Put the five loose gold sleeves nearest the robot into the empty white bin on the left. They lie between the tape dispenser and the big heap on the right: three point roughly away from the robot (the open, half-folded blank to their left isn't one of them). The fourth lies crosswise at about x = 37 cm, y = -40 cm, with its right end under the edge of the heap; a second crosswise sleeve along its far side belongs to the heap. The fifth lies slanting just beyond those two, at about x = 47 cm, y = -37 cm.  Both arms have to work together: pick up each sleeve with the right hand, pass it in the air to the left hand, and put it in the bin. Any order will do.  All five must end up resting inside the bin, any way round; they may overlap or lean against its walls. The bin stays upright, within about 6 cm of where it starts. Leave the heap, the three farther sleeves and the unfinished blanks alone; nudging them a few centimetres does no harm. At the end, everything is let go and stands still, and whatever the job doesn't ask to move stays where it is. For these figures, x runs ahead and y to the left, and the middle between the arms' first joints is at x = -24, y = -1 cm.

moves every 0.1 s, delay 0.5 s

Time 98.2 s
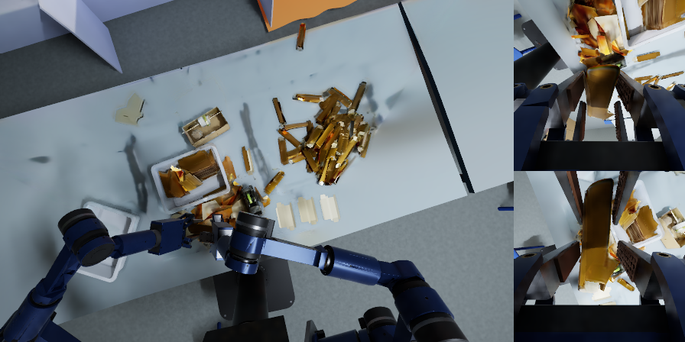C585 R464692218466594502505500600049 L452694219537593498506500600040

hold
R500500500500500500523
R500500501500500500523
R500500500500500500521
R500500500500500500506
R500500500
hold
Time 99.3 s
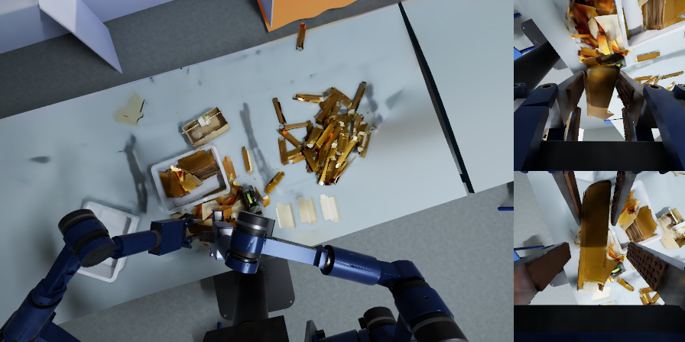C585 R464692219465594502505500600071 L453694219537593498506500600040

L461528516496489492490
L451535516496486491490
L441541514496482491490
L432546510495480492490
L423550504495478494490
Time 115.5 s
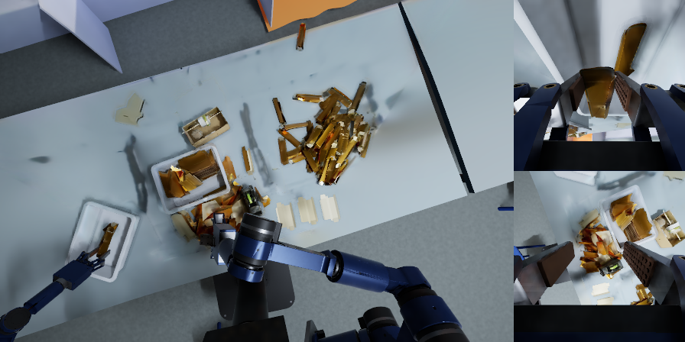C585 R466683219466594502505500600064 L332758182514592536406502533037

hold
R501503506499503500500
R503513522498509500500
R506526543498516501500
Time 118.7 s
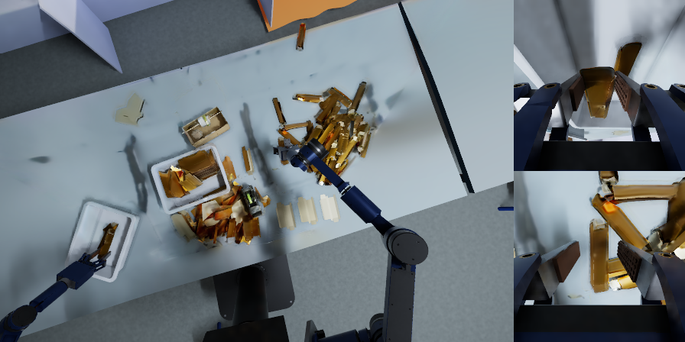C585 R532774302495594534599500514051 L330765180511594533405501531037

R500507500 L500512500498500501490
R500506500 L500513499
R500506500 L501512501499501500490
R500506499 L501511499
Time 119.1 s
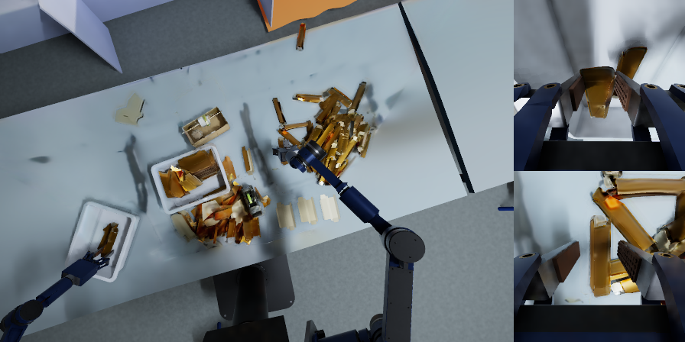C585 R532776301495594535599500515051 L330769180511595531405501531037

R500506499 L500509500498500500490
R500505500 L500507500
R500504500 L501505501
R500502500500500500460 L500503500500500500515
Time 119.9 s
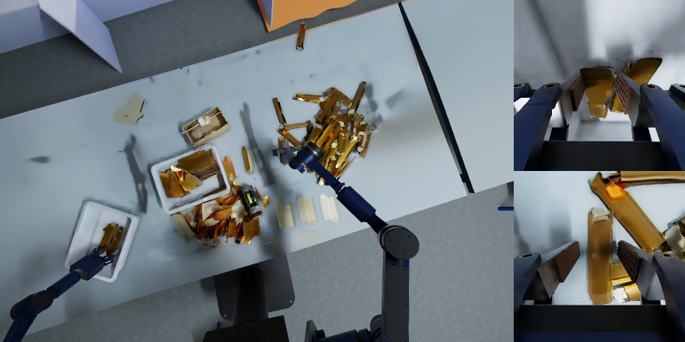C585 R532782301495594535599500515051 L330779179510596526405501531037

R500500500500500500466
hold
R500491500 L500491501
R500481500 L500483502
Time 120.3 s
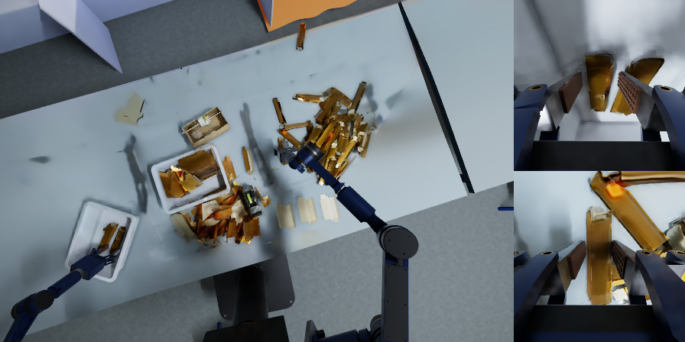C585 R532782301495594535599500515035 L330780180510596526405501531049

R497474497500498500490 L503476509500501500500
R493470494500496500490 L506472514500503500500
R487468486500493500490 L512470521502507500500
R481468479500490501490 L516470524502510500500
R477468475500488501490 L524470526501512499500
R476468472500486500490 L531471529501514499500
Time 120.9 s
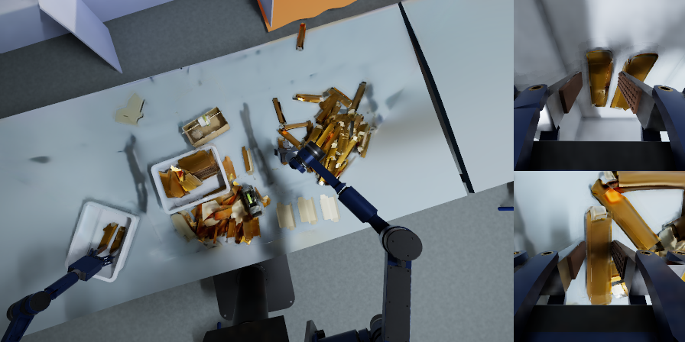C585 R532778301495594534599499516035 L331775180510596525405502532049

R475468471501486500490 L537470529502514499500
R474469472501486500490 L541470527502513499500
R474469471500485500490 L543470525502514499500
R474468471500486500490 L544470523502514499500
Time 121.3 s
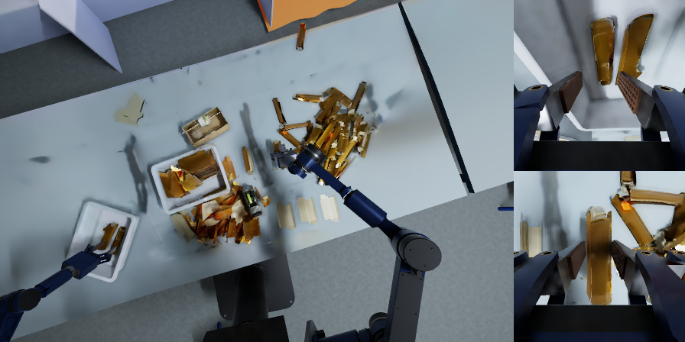C585 R525765293490594533596500528035 L336763188513596524410502543049

R474468471500487500490 L545470521501514499500
R474468471500486501490 L546471519501514499500
R474468471500486501490 L546471517502514499500
R475469471500486500490 L546471515501514499500
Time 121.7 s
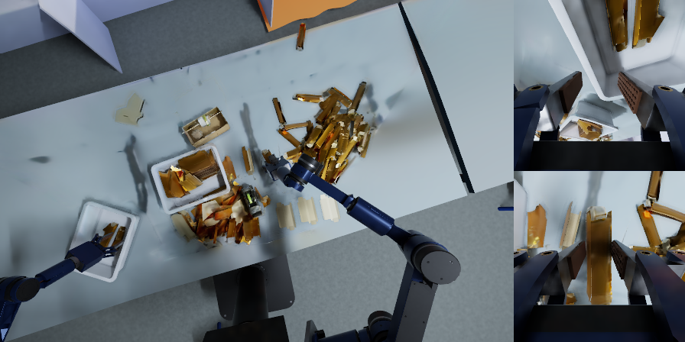C585 R515753282484594531589500546035 L350752197519596522419502558049

R474469471501486500490 L546471515501514499527
R473469470501486500490 L547471514501514499527
R474469470500486500490 L547471512501514499518
R474469470500486500490 L548471511501514499505
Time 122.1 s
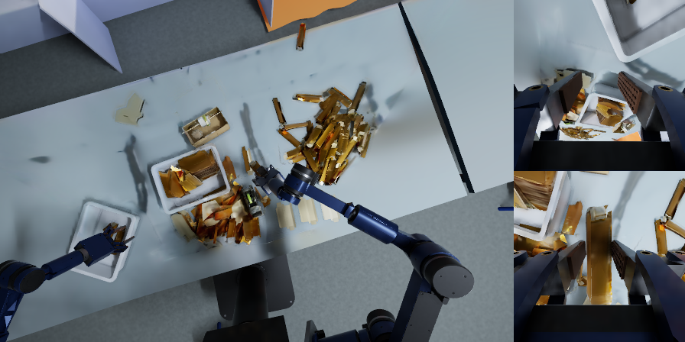C585 R502738267477594526575500566035 L371738207525595518435502576049

R473468471500486500490 L548471510501513499500
R473468470500486501490 L548471510501514499500
R474469470500486501490 L548472509501514499500
R475469470500486500490 L548472507501514499500
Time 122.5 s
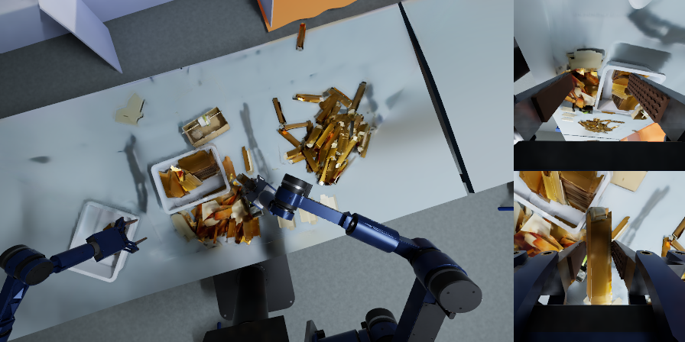C585 R491724254472594520559500581035 L391726213530594513452503588072

R474469470500486500490 L548472505501514499500
R473469470501486500490 L548471506501513499500
R476470472501487500490 L549472503501512499500
R478470475500489500490 L549472501500512499500
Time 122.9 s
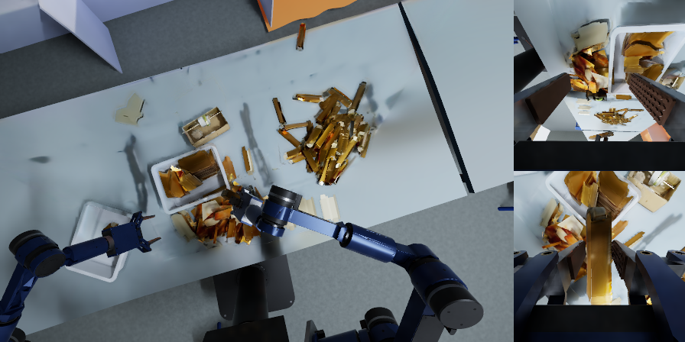C585 R480711241468594514540500592035 L412713217534594508472502596074

R483472481500492500490 L544474500500509500500
R488474486500494500490 L541477498501506500500
R493480492500496500490 L532482498501504500500
R496485495 L524486499
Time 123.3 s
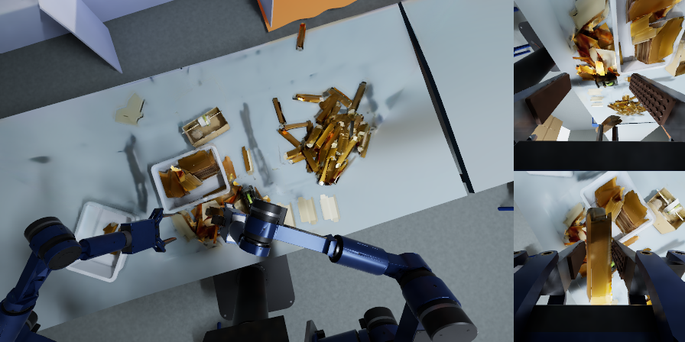C585 R469697228466594507519500598035 L432701220537593502492501600074

R498492498 L513493499
R499498499 L503499499
hold
hold
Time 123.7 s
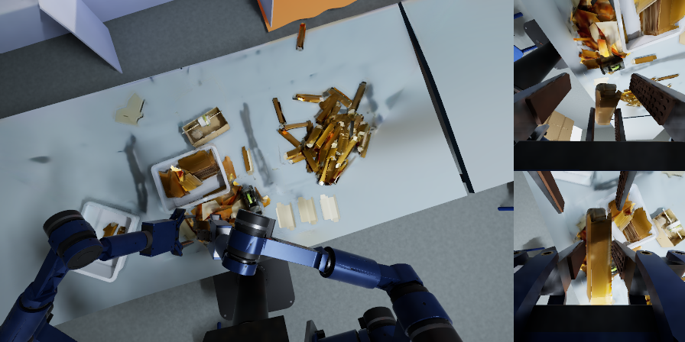C585 R463686221466594503508500600035 L450690219537593498504501600074

hold
L500500500500500500460
L500500500500500500460
L500500500500500500460
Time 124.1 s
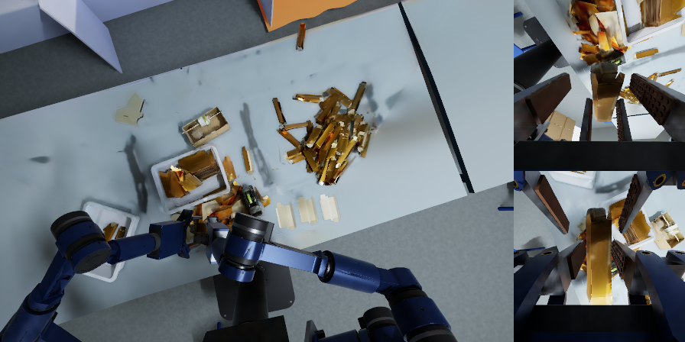C585 R462682220465594503507500600035 L455687219537593498505500600074

L500500500500500500460
L501500500500501500467
L500500500500500500467
L500500500500500500467
hold
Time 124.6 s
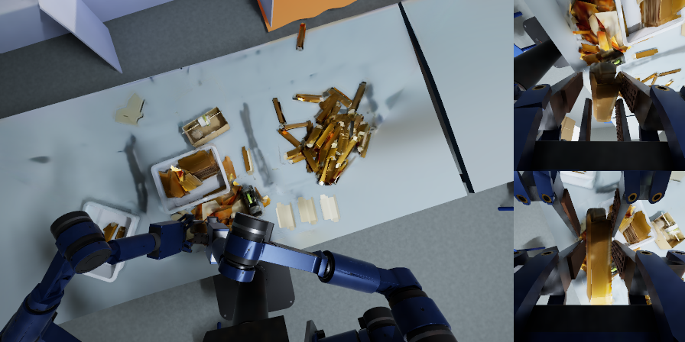C585 R462683219466594502506500600035 L455687219537593498505500600041

hold
hold
hold
R500500500500499500530
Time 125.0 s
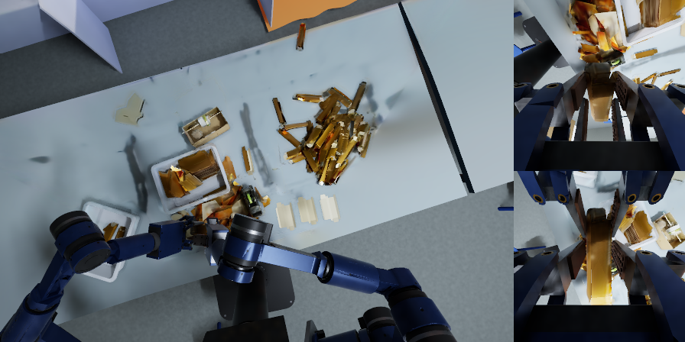C585 R462683219466594502506500600035 L455687219537593498505500600035

R500499501500499500530
R500499500500500500526
R500500499500500500508
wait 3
L498501501499499499490
L492506505499498498490
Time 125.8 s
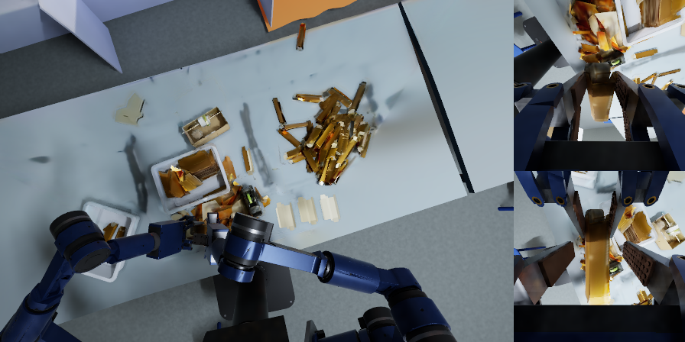C585 R462682219465594502506500600063 L455687219537593498505500600035

L483514510499495496490
L474521513497492494490
L465527516496490493490
L457533516496488492490
L449540514496485492490
L441545511496482493490
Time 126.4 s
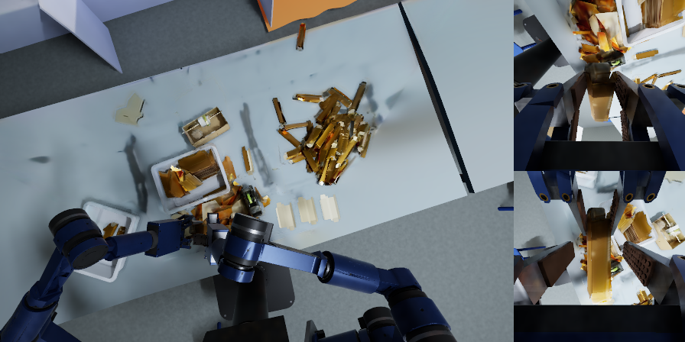C585 R462682219466594502505500600063 L453688220538592497504501600035

L434549506496481493490
L428551499496480494490
L424553491496478496490
L420553483496477498490
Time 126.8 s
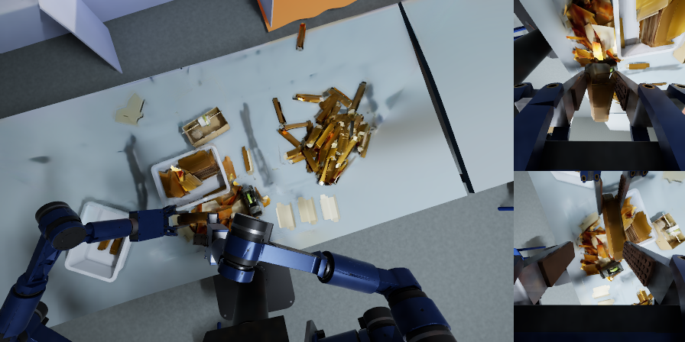C585 R462682219466594502505500600063 L439700226548588499490506599035

L419551475496477500490
L419547467497477502490
L420541460497477505490
L424535455496478506490
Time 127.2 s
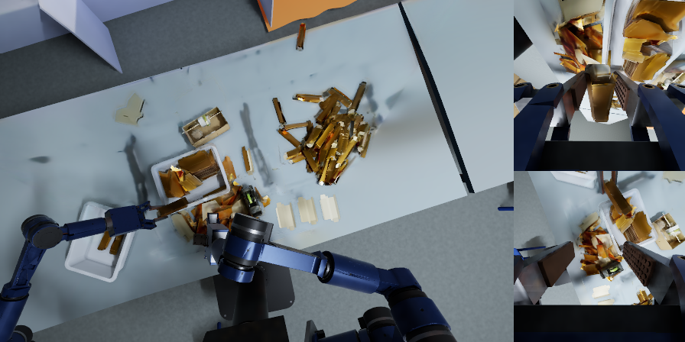C585 R462682219466594502505500600063 L408723229556582512460514591035

L430529452497480507490
L435523451497482508490
L442516453497484509490
L451511456497486509490
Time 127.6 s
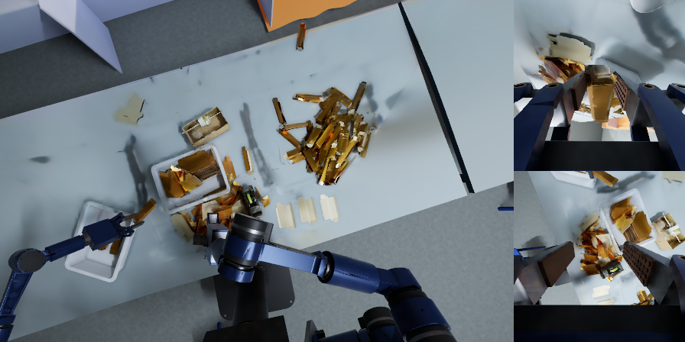C585 R462682219466594502505500600063 L374744218549583527431517571035

L460507461497489507490
L468504468498491506490
L478502477498494505490
L488501486499497503490
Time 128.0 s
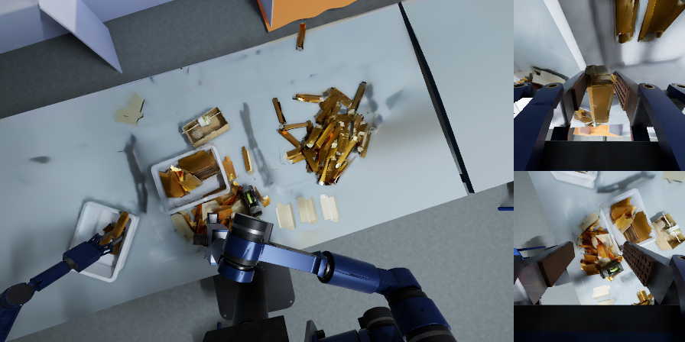C585 R462682219466594502505500600063 L346755198530589535413510548035

L495500496
hold
hold
hold
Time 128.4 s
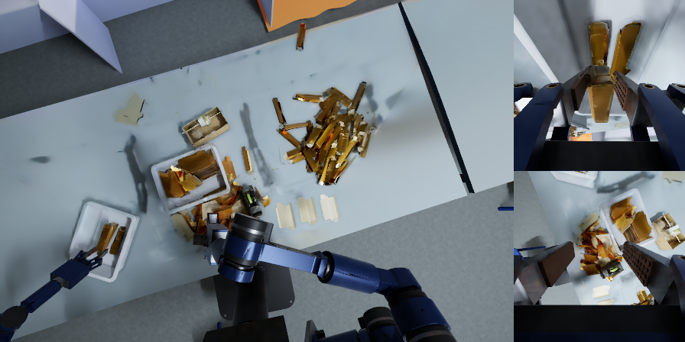C585 R462682219466594502505500600063 L330758183515592536406502533035

hold
R500503508499501501500
R501512529498504504500
R507526556496508506500
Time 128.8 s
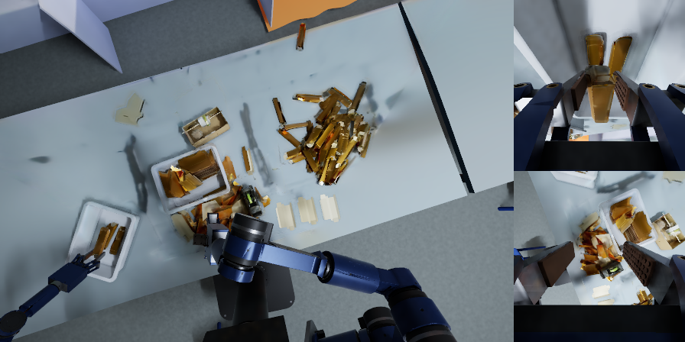C585 R462682219466594502505500600063 L328758181512593536405501532035

R518543580494512506500
R533561598495516506500
R552578607496519505500
R576593608497521502500
R597603600499521499500
R561560553500512499500
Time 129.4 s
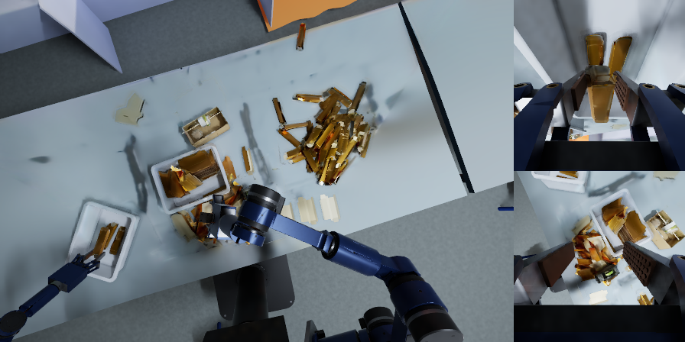C585 R464690237459591501514505599063 L328758181512593536405501532035

R568559542500511497500
R601582555502515494500
R613584545502515492500
R591562527501511493500
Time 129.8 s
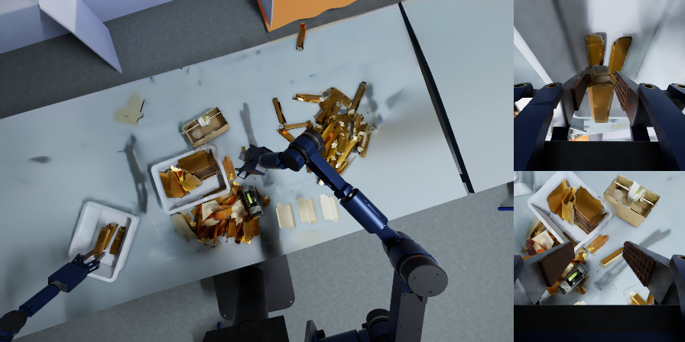C585 R484720277455589509537510592063 L328758181512593536405501532035

R556536513500507495500
R521513503
R503502500
hold
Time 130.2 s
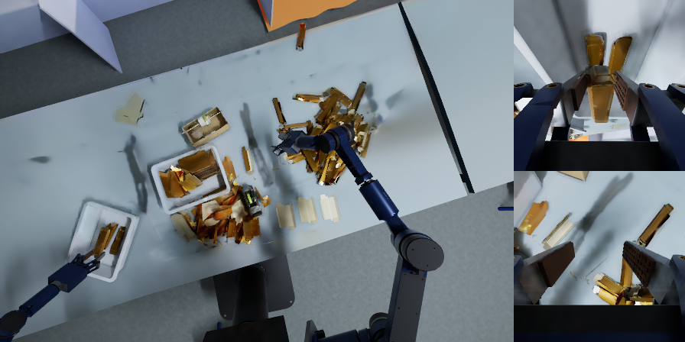C585 R522753304463591520557505582063 L328758181512593536405501532035

hold
hold
hold
R499504500500499500489 L500505499499500500490
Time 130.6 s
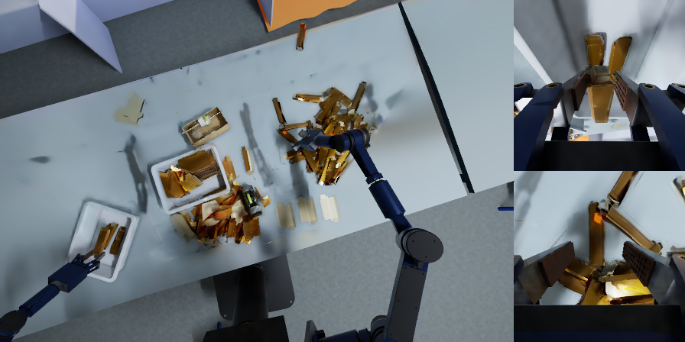C585 R547770311472593524565500576063 L328758181512593536405501532035

R499508500500499500489 L500510499498500501490
R499510499500499500493 L501512500
R500510499 L501512500498500500490
R500509499 L500512499
R499509499 L501512501498500501490
R499509499 L501512499
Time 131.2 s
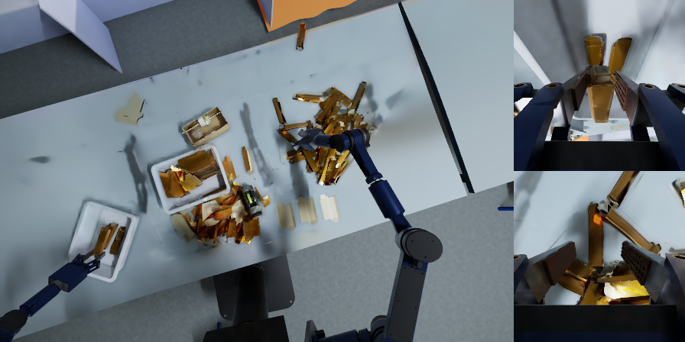C585 R547770311472593525564499576060 L327759181512593535405501531035

R499508499500499500500 L501511500498501500490
R499508499 L500512499
R500508500 L500512501498500501490
R500508500 L500512499
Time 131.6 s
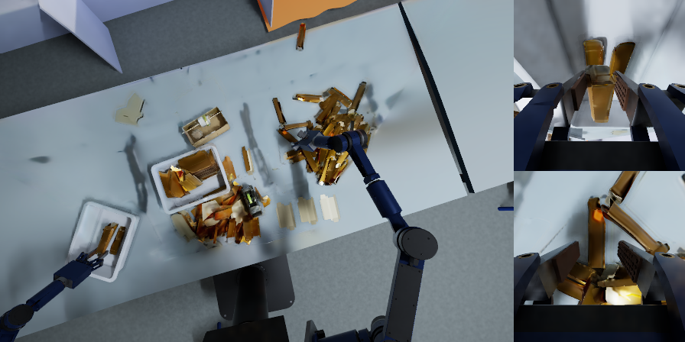C585 R547774311472593524564499577052 L327764181511594533405501531035

R500508500 L501512501498501501490
R500507500 L501511499
R500506500 L501508501
R500506499 L500507500499500500490
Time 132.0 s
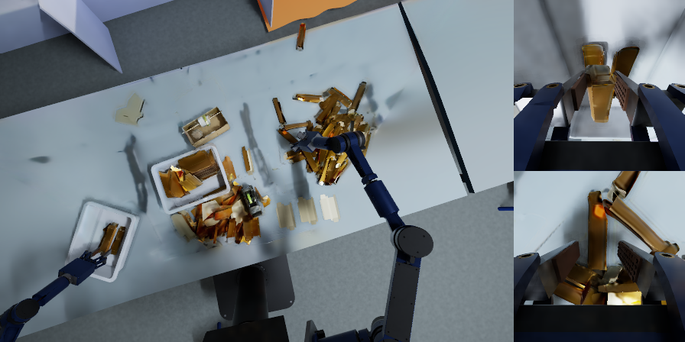C585 R546777311472593524563499578052 L327769181511595530405501531035

R500505499 L501506499
R500503500500500500460 L501502500499500500517
R499501500500500500460 L500500500499500500517
R500500500500500500461 L500500501500500500515
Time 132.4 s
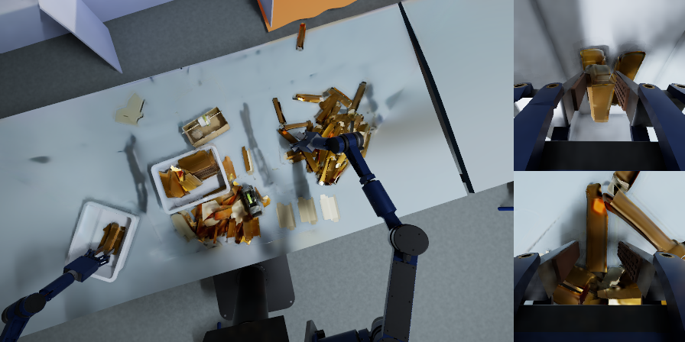C585 R546781311472593524563499578052 L328774180509596527405500531035

R500500500500500500468 L500500500500500500506
R500500500500500500468
R500500500500500500468
hold
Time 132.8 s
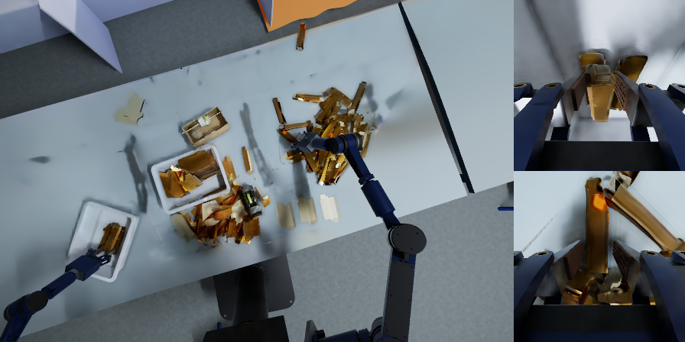C585 R546782311472593524563499578036 L327776180509596525405501531040

R500490500 L500492502
R500481500 L501483504
R496473497500499500490 L505476511501501500500
R493469493500498500490 L509472518501503500500
R485468485501496500490 L517471525501508500500
R478468477501495500490 L524471529502511500500
